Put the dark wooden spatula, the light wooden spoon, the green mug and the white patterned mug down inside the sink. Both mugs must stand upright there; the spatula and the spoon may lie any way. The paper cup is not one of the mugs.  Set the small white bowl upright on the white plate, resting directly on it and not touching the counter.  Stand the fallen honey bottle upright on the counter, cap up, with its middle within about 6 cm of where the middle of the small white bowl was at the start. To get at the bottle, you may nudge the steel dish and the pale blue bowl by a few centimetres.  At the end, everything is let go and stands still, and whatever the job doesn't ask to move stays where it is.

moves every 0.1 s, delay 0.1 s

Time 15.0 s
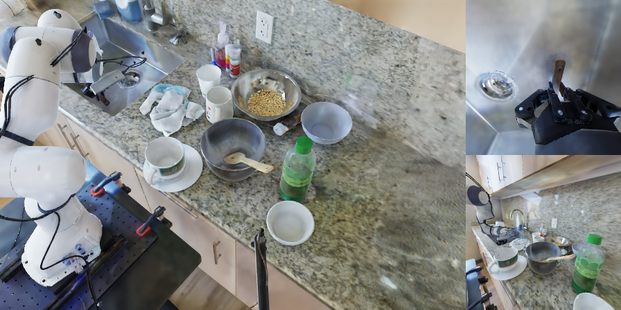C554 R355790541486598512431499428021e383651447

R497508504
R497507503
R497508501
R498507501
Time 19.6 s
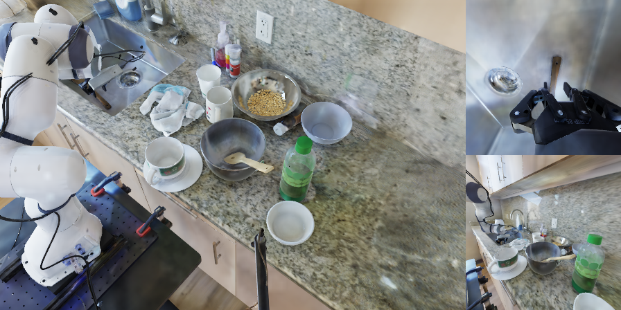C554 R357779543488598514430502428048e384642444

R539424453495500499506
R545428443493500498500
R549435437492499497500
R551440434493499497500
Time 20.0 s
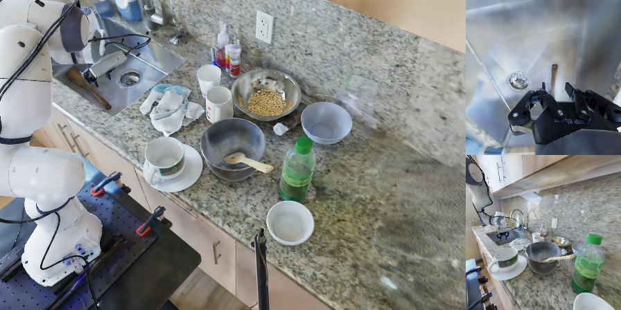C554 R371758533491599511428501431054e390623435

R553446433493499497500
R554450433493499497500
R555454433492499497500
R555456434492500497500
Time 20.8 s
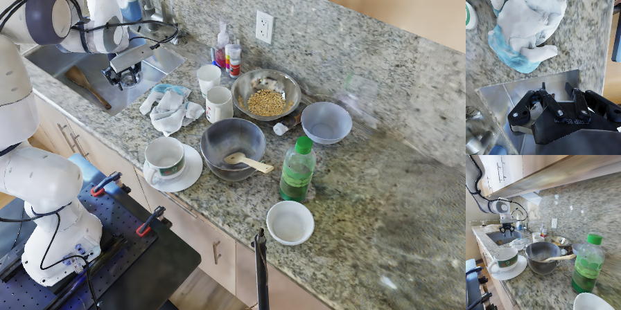C554 R408733498501600498424499435054e396597406

R558462439493500496500
R558462440493500496500
R559463440493500496500
R559463441493500496500
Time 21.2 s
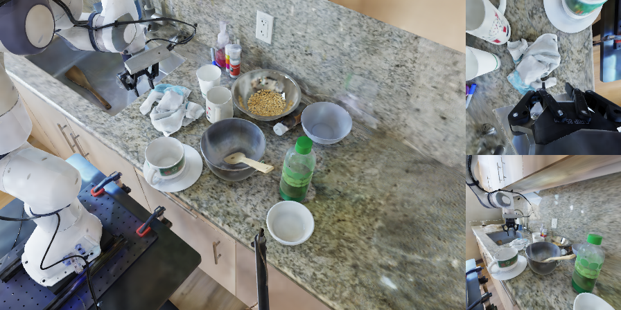C554 R428723480507599491421499438054e395591393

R559464441493500497500
R559465441494500497500
R560468441494499497500
R560470441494499497500
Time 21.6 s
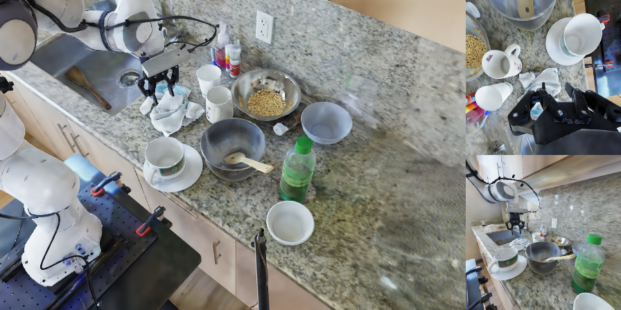C554 R448714462511598484419500441054e394588382

R560472441494499497500
R561474441494500497500
R562476442494500497500
R563478442494500498500
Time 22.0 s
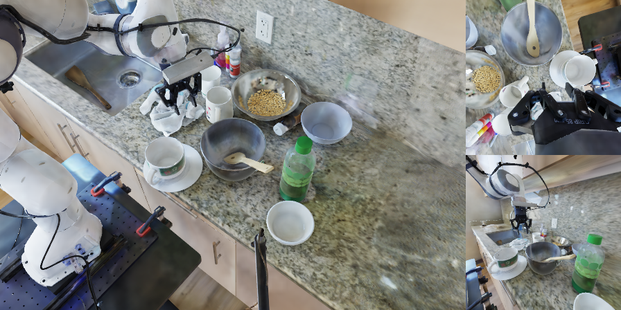C554 R467708444516596478417501444054e393587375

R563481442494500498500
R565481443494499498500
R568482444494499498500
R570482445494499498500
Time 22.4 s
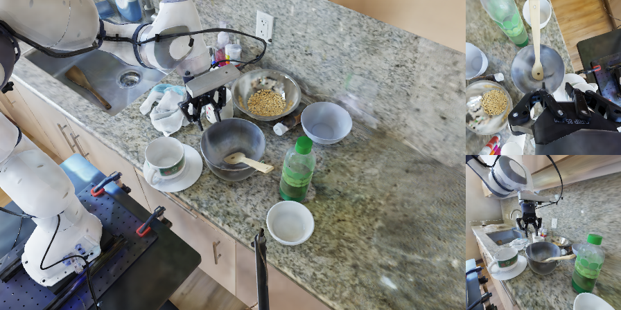C554 R486704425519594472416501446054e395587372

R571485448496499499500
R571488450497498500500
R564494460498497501500
R558498468499497501500
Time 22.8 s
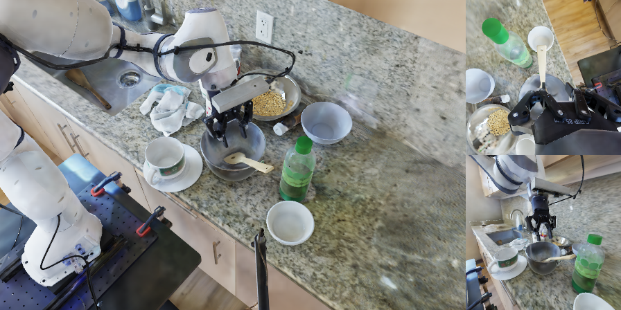C554 R503700407520593469415501447054e398587371

R543506482499497501500
R532511493499497501500
R523510501499497501500
R519505505499496501500
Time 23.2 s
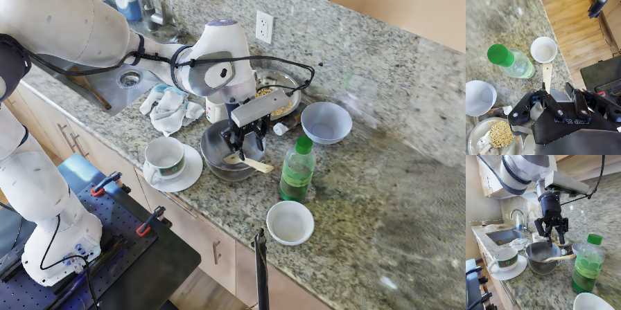C554 R510703401520593469415501448054e402588373

R517500505499497501500
R517497505499497500500
R516496504500497500500
R515496504500497500500
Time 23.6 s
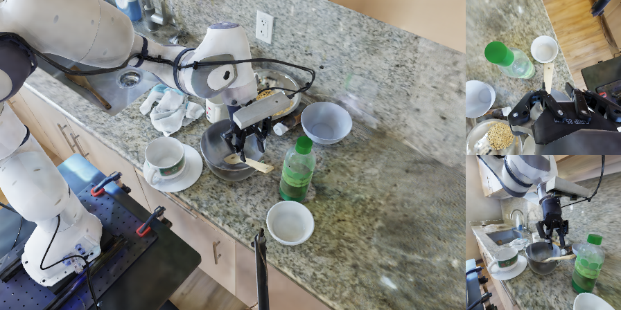C554 R511703402520593469415501447054e403589374

R514498504
R510500503
R505501502
R501502501
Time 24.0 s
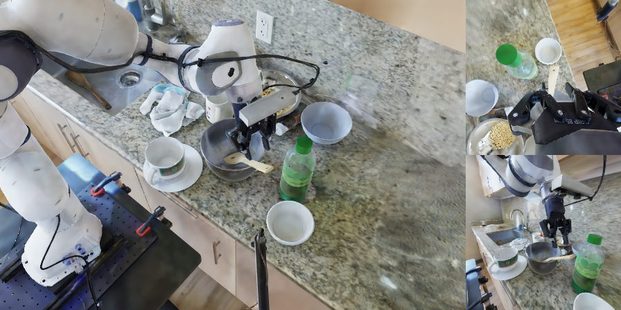C554 R515703403521592468417500445054e405589376

R498501501
R497500501
R497499501
R497499501
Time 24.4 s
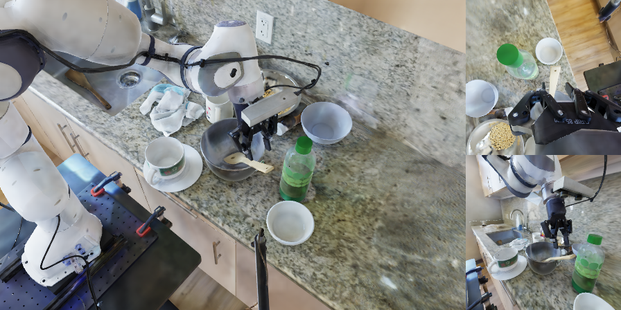C554 R515703403521593469416500445054e406589376

R498499501
R498499500
R498498500
R498498500
R498498500
R498499500
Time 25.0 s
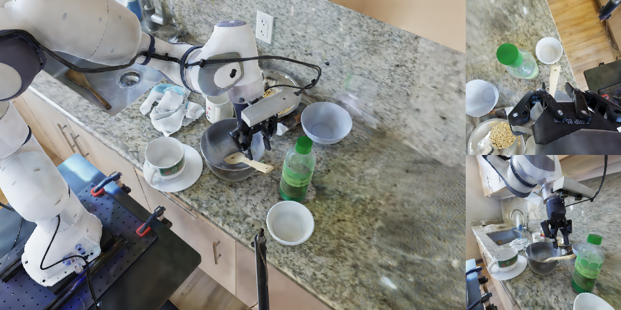C554 R515703403521593469416501445054e405589376

R498500500
R498500499
R497501499
R497501499
R497501499
R498501499
hold
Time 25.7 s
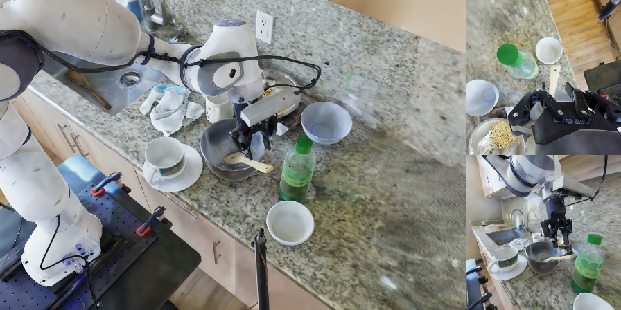C554 R515703403521593469416501445054e405589376

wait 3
R501506498
R502512496
R504521494
R507528492500501500500
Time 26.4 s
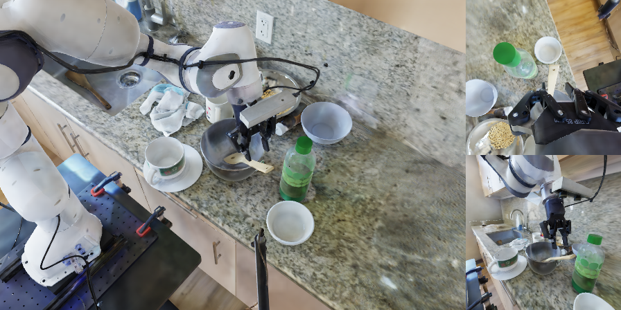C554 R514704402520593470416500445054e406589376

R509531491
R510531492
R510526494
R509520496
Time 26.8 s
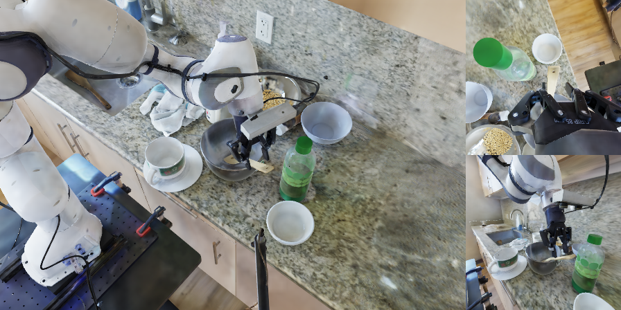C554 R514712400519593470416500446054e408590377

R508513498
R508508499
R507505499499501498460
R507504499499501498460
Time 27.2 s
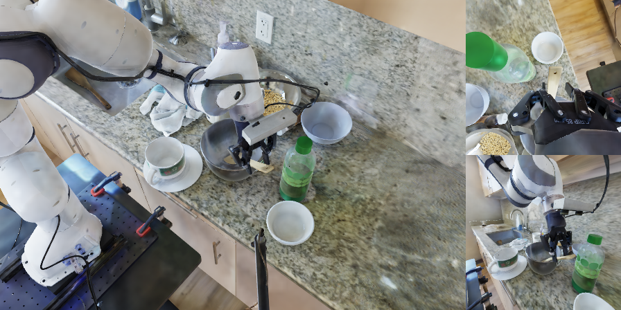C554 R515714399519593470416499446050e410591379

R507504499499501498460
R507504500499501498460
R506504499498501499470
R506503499498501499474
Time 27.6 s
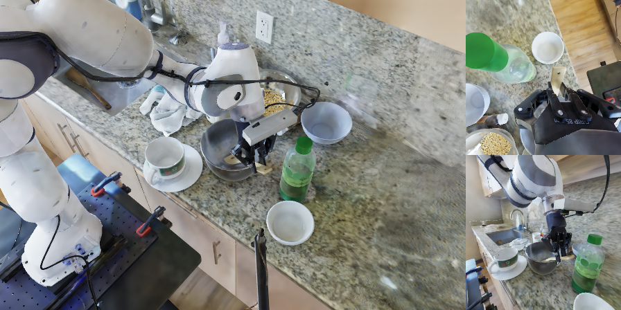C554 R515715399519593470416500446026e410591379

R505503500498501499474
R505503500499501499474
R503502501
R502502501
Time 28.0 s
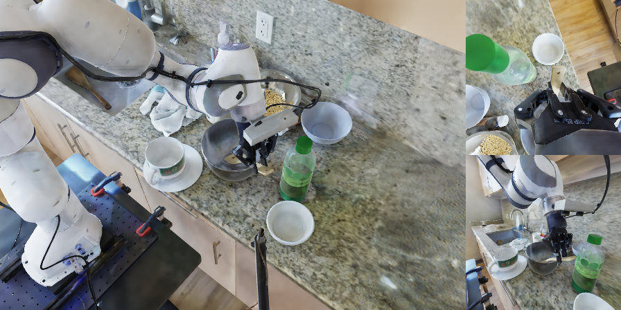C554 R516715399520593469416500446026e411591379

hold
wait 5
R499491501
R499482501
R498463501502500501490
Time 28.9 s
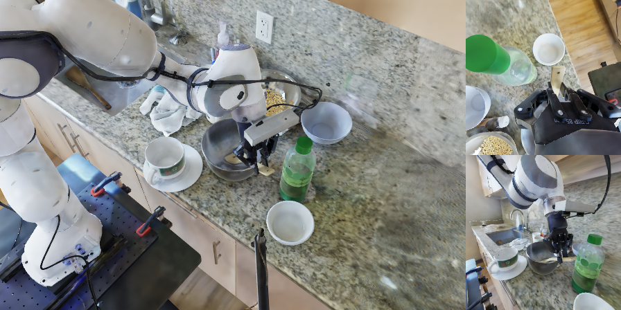C554 R517715399520593469416500447026e411591379

R496445501503501502490
R490432503504501503490
R483426506506500505490
R481444506505499505490
